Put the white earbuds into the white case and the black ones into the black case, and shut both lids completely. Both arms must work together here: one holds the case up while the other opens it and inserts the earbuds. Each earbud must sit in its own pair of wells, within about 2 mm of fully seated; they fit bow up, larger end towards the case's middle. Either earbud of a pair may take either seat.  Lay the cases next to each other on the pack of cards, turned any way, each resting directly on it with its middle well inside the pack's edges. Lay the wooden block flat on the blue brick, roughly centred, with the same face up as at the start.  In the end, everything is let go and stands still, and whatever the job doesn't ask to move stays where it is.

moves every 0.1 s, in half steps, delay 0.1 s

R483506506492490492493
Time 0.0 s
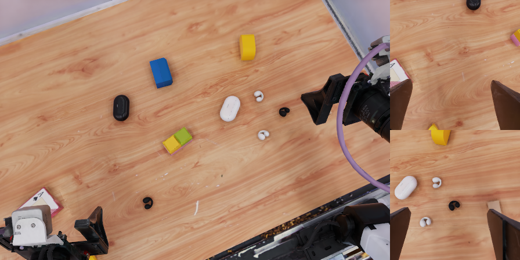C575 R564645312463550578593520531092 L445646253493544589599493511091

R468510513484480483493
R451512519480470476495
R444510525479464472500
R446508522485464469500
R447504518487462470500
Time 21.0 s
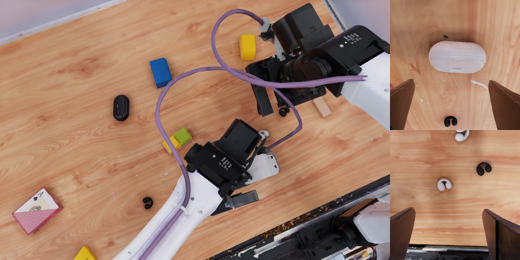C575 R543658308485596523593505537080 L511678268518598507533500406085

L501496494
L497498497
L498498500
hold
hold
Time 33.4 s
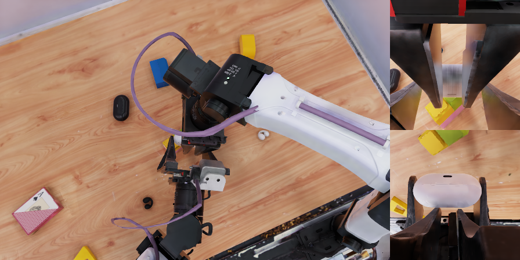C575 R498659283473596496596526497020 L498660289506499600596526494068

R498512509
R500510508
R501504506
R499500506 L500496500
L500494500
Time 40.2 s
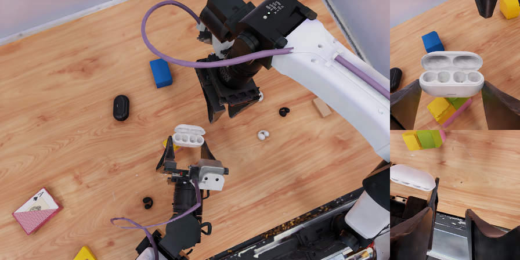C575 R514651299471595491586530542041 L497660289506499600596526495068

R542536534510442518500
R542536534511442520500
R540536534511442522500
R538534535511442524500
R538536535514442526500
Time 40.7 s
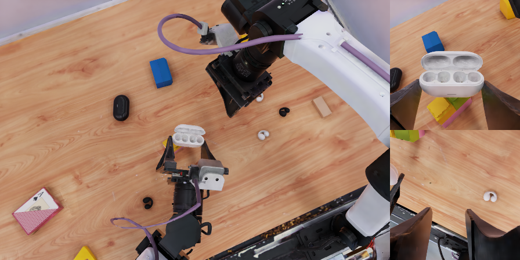C575 R522657306467593487565533569041 L497660289506499600596526495068

R538536533514444526500
R536536531516444527500
R534534532517444529500
R534534532517446529500
R531534530519446529500
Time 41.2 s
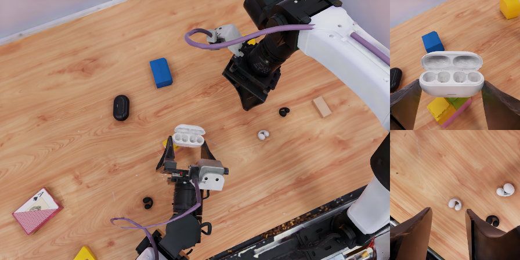C575 R529663311461591484539532586041 L497660289506499600596526495068

R531534528519448531500
R528534527521448530500
R526532527521450532500
R526532527523450532500
R524532525523450532500
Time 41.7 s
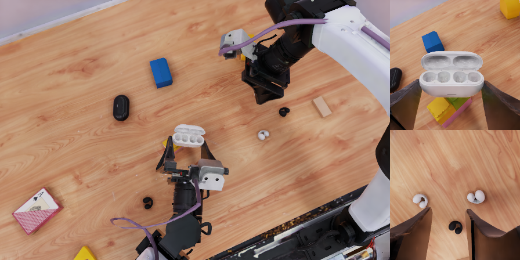C575 R536669317454587483509523597041 L497660289506499600596526495068

R523528522523454532500
R513520513518464527500
R510516508516470525500
R508514507513474524500
R508514507513476522500
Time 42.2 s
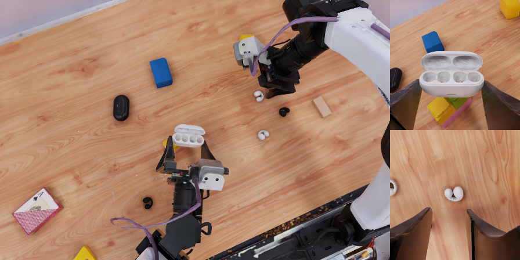C575 R541674322448584484484509598041 L497660289506499600596526495068

R507514505511478520500
R506510501506486517500
R503512495501490514500
R501514494499494513500
R500518492499496513500
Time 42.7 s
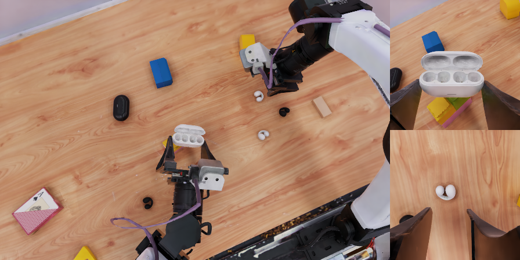C575 R542676324445582484472500596041 L497660289506499600596526495068

R500514492496498511500
R502508491496500509500
R501502494496502509500
R500500492494502510500
R500500490493502508500
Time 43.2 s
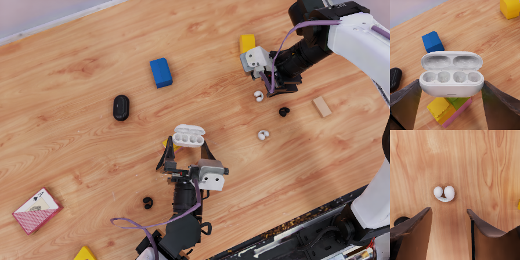C575 R542679324445582484470498595041 L497660289506499600596526495068

R500500490492502508500
R502500489493502508500
R500500490493502506500
R500500490495502503500
R498498492
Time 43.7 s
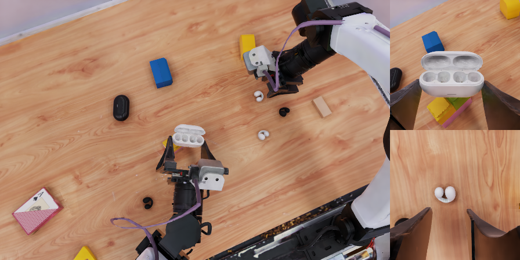C575 R542679324441579483471499596041 L497660289506499600596526495068

R499498494
R501500496
hold
hold
hold
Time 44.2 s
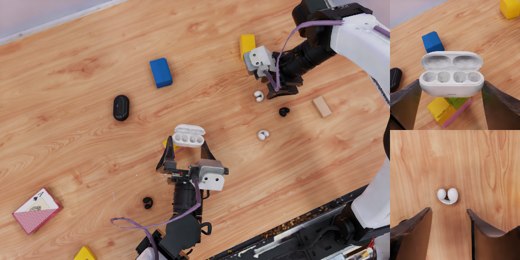C575 R542679323441579482471500596041 L497660289506499600596526495068

R495510497
R490518494501502496500
R489524494
R486520501
R483516508505502497500
R484516510507500496500
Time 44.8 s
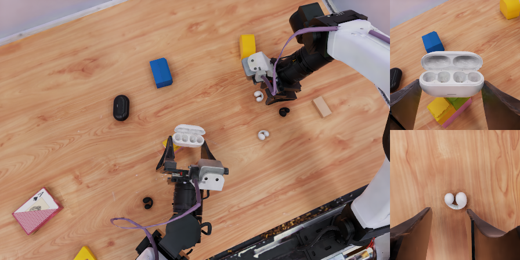C575 R542682320441579481472503596041 L497660289506499600596526495068

R484516512507500496500
R486516509505500497500
R488516509505500497500
R490518508
R491518506
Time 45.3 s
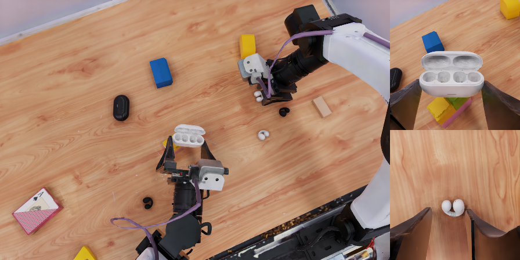C575 R540683320441579482472501596041 L497660289506499600596526495068

R493514508
R493510508
R494508510
R493508508
R493508508
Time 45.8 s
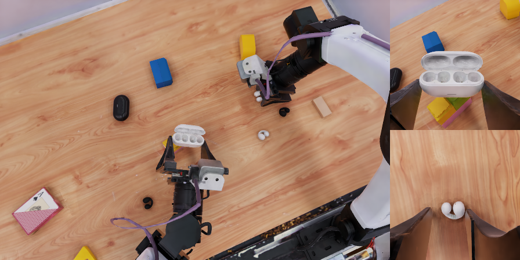C575 R540684320441579482473501596041 L497660289506499600596526495068

R495508507
R499506506
R503504505
R503502503
hold
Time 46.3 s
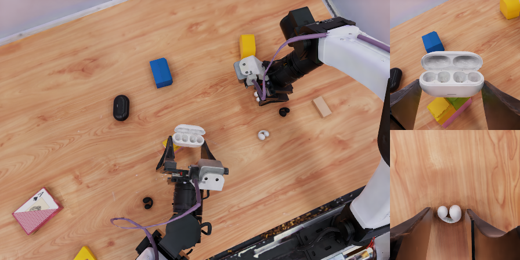C575 R539685321442580483472500596041 L497660289506499600596526495068

hold
hold
hold
R500498500500500500495
R500498500500500500495
R500498500500500500492
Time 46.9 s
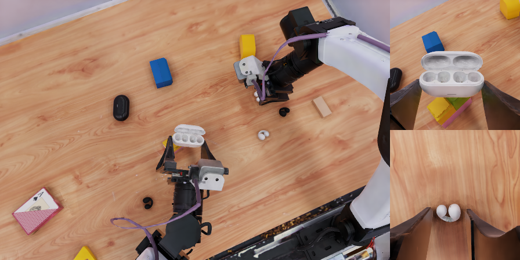C575 R539685321442580483472500596039 L497660289506499600596526495068

R500498500500500500492
R500498500500500500492
R500498500500500500492
R500498500500500500492
R500498500500500500492
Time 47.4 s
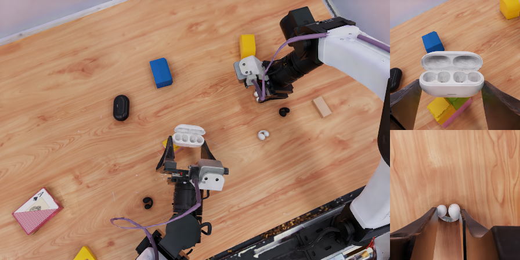C575 R539685321442580483472500596027 L497660289506499600596526495068

R500498500500500500492
R500498500500500500495
R500498500500500500495
R500482500500500500506
R500466500
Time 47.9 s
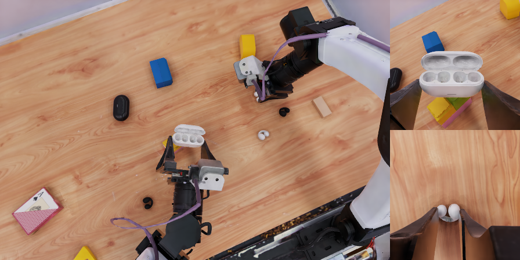C575 R539685321442580483472500596026 L497660289506499600596526495068

R493448495492512493500
R485430495487522488500
R476424491482532482500
R472424486481540480500
R475430481478546476500
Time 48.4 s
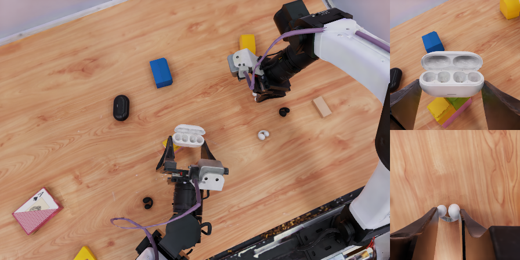C575 R536680320446582481480509598026 L497660289506499600596526495068

R479436478478550476500
R477436480480552476500
R477436480483554477500
R473434481485554477500
R473432481487556478500
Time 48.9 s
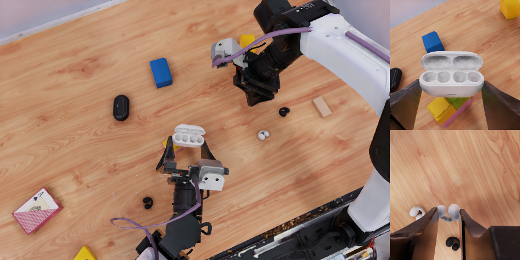C575 R530672314455587482512526596026 L497660289506499600596526495068

R471432482489556480500
R471434480489558480500
R469434478492558481500
R467432481492558483500
R467434479495560485500
